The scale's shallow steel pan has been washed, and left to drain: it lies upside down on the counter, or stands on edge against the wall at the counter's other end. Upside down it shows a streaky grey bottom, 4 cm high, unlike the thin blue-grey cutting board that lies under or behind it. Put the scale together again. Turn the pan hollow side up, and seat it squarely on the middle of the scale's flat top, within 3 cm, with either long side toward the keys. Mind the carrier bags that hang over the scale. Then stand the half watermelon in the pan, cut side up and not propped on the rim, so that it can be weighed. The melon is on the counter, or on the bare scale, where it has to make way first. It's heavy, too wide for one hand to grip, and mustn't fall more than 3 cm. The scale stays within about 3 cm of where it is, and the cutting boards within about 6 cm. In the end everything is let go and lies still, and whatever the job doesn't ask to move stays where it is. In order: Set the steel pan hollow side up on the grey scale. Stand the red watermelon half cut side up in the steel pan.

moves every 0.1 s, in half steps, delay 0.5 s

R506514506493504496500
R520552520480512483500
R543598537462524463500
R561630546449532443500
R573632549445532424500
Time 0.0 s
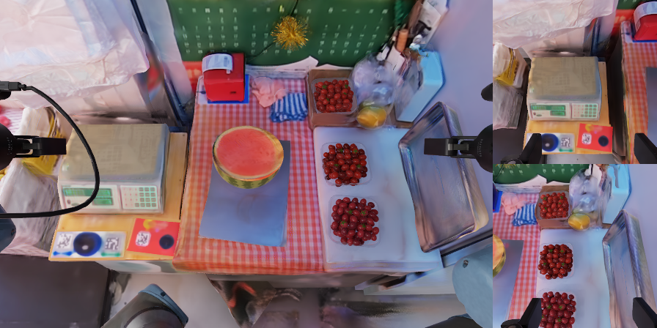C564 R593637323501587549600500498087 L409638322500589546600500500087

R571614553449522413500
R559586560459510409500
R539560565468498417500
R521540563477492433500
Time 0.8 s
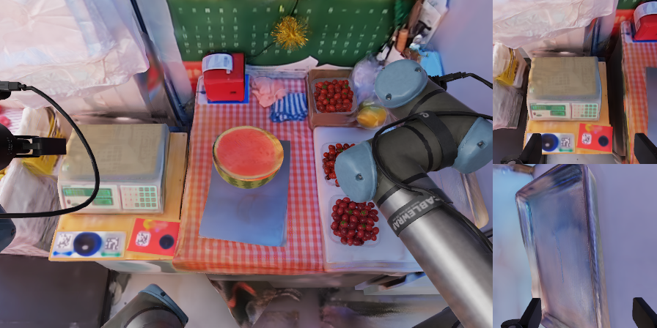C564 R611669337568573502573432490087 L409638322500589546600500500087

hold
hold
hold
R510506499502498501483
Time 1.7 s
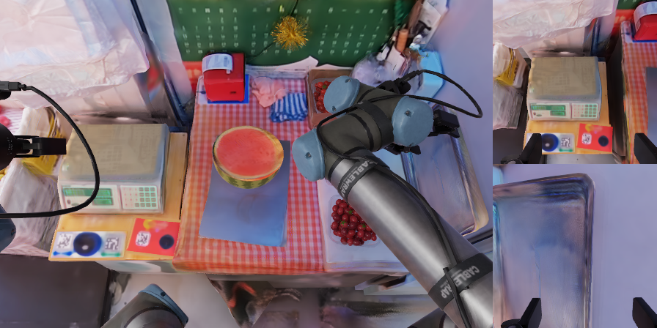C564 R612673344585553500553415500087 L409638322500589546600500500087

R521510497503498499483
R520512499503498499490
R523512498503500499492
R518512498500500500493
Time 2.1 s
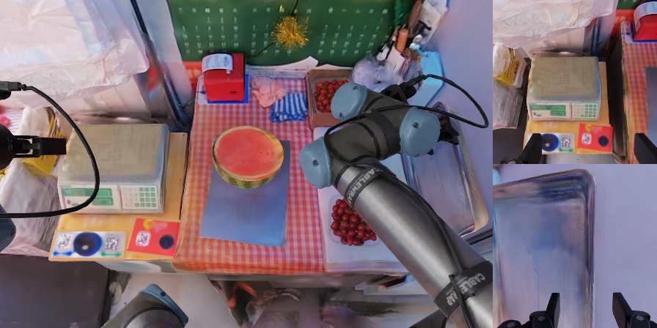C564 R617676344585553502553415498053 L409638322500589546600500500087

R518510498
R520512499
R529516500
R526518500
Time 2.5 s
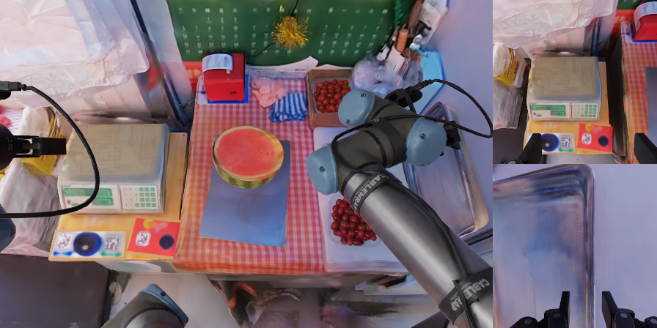C564 R620678344585553504553415497031 L409638322500589546600500500087

R517512499500500500473
R508506498500500500473
R503500499500500500474
R500500493499502502487
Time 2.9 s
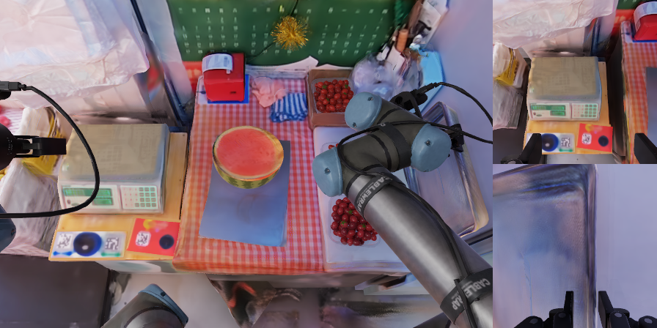C564 R624680343585553504553415497027 L409638322500589546600500500087

R500500500500500500500
R500500500
hold
hold
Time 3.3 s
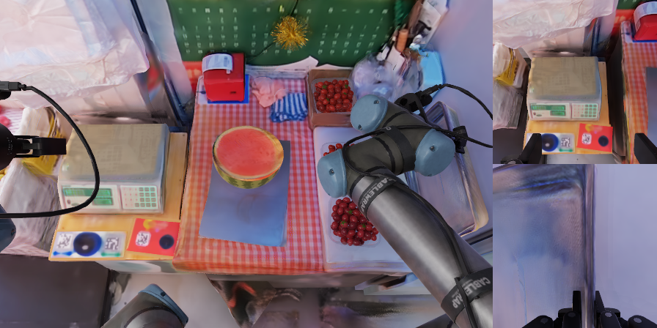C564 R627681344585553504553415497009 L409638322500589546600500500087

hold
hold
R496490500 L509494501
R491480499498500503497 L517488499
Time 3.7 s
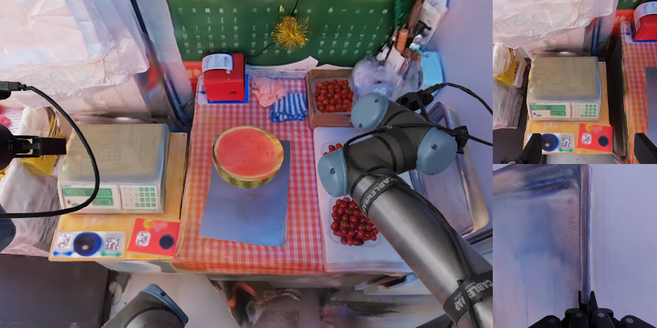C564 R627680343585553504553415497003 L409638322500589546600500500087

R488474500 L519484500
R490472501500500504498 L514488500
R490470501502500504498 L512490500
R490466501501500506498 L512492500
R490466501 L512490500
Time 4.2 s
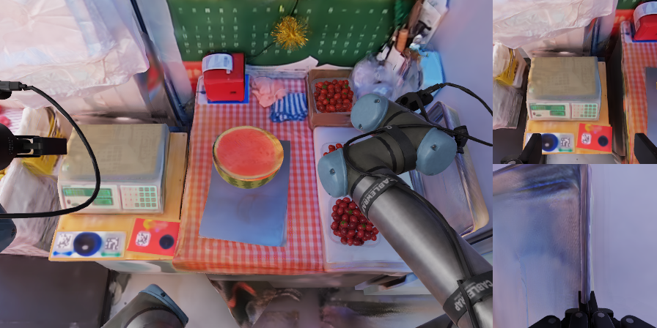C564 R627679343585553504553415497003 L409637322500589546600500500087

R490466501500500504498 L512490500
R493474500 L507492500
R491474499501500506498 L507492500
R491474499501500506498 L509492501
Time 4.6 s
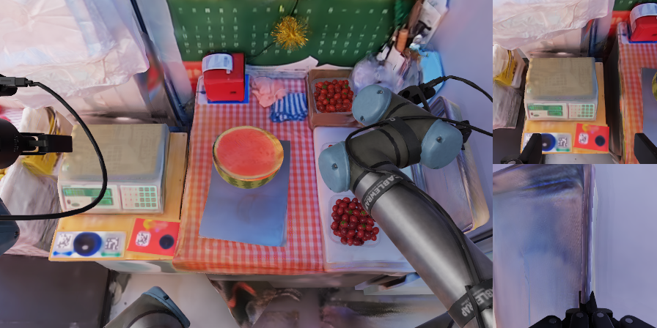C564 R625674343584555504555416497002 L412635322500589546600500500087

R487468499502500508498 L512490500
R487468499500502507498 L512490500
R487466499500502507498 L510490499
R488472500 L509492501
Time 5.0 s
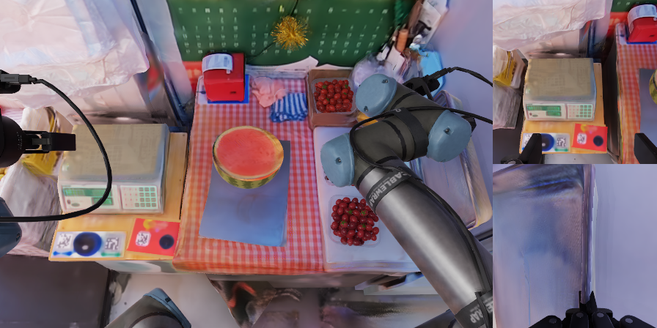C564 R623669343582557504557418498002 L414634322500589546600500500087

R485476497501502506498 L507494500
R480478494502502508498 L509494501
R477476492501504510498 L509492501
R477476492501504510498 L509490501
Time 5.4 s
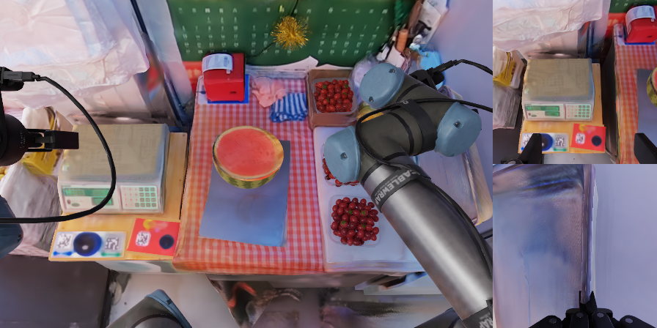C564 R621664343580560503560420497002 L416633322500589546600500500087

R475476494502504508498 L507492500
R475478494502504508498 L507492500
R478478493502502508498 L507494500
R477478492501504510498 L509492501
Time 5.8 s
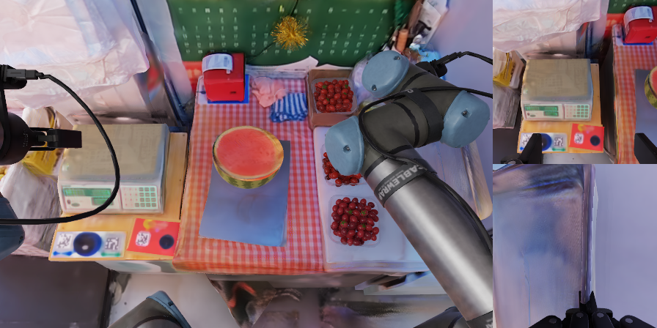C564 R618660342577563502564423496002 L418632322500589546600500500087

R475480491501504510498 L509494501
R472480492501504510498 L509492501
R474482493501504510498 L507492500
R474480493501504510498 L509492501
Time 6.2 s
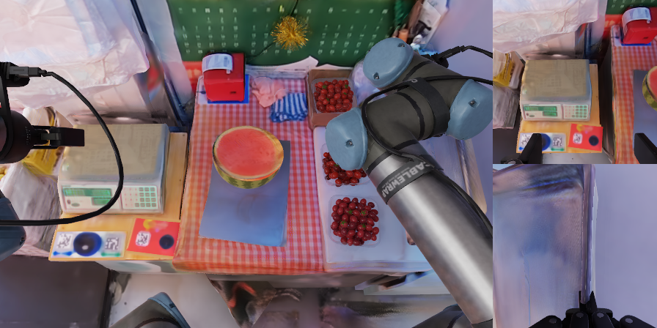C564 R614656341574568501567426494002 L419630322500589546600500500087

R475478491501506510498 L509492501
R475480491502504508498 L509492501
R475480491502504508498 L507492500
R472482492501504510498 L507494500
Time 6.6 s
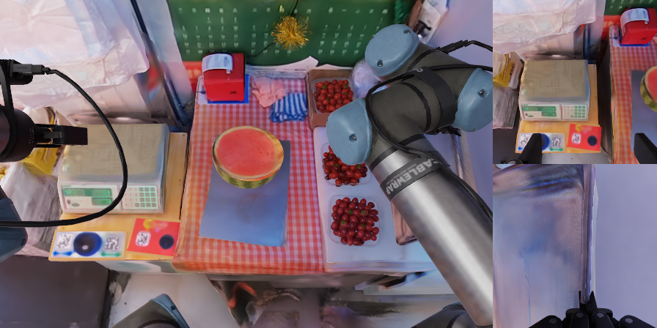C564 R609653340570572499572431492002 L421629322500589546600500500087

R472480492501504510498 L507494500
R472480492501504510498 L509492501
R475482491501504510498 L509492501
R475480491501506510498 L509492501
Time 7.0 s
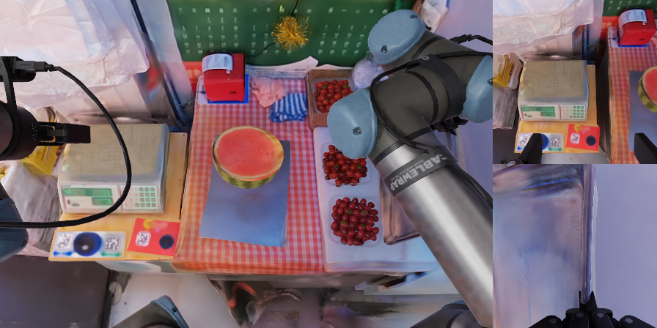C564 R605649338565576497575435490002 L422628322500589546600500500087

R475482491501506510498 L507492500
R474480493502504508498 L510492499
R472482492501504510498 L509492501
R473480490501504510498 L509494501
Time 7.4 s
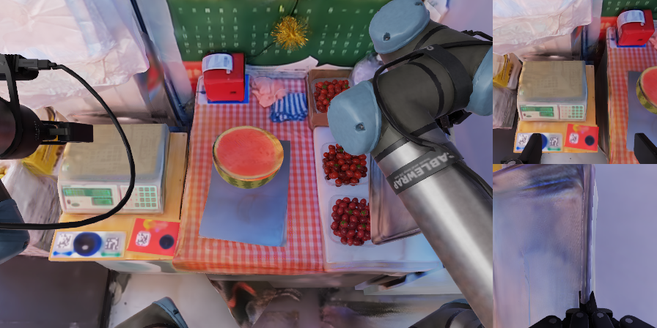C564 R600646336560580496579440488002 L424627322500589546600500500087

R473480490501504510498 L507492500
R475480491501504510498 L508492498
R474480493502504511498 L509492501
R475480491501506510498 L509494501
